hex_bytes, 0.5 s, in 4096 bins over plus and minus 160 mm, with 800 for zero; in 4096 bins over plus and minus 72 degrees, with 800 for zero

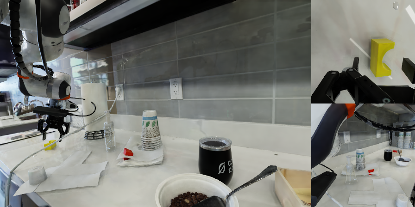R -549 225 767, -23 97 -5, -95 -24 -20, 68. Camera 268, -1 9 100, 100 6 0

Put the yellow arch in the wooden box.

7FF80085E800800800310
